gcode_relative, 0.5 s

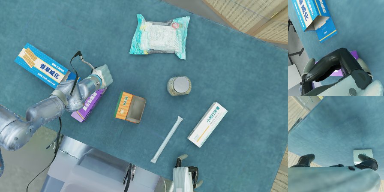R 264 -348 65, 37 -48 -79, 61 77 -18, 98, tips -12 74 131, -25 161 133, -25 77 86, -40 78 73, -56 70 69. L 418 152 52, -51 40 -77, 60 -48 -64, 97, tips 11 69 133, 25 154 140, 32 71 99, 44 75 81, 57 70 67. Camera 407 -81 1086, 5 2 -100, 39 -92 0

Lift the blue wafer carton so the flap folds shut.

T1 G91 G1 X0.0 Y0.0 Z0.0 A0.0 B0.0 C0.0 S102.4
T2 G91 G1 X43.8 Y-7.9 Z30.6 A0.0 B0.0 C-0.1 S101.6
